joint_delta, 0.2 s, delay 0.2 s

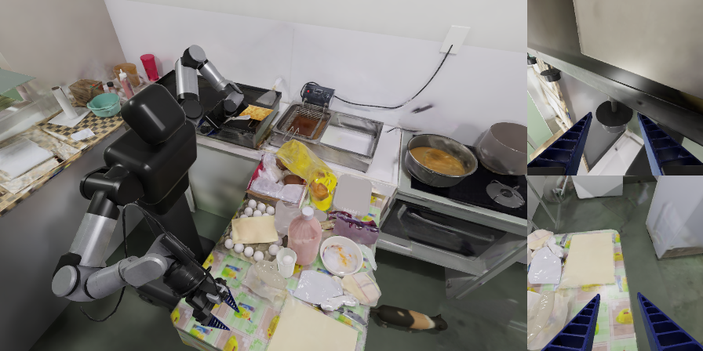R joints -19 -66 -6 -124 -45 76 -51, 486 -376 251, 79 -7 -61, -9 -100 0, 51. L joints 113 76 72 -132 105 86 3, -104 437 197, -66 -10 -74, 75 0 -66, 64. Camera 661 -565 1108, -26 64 -72, 93 38 0

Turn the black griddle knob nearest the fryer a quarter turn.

R500500500500500500500499 L500501498500499498500496
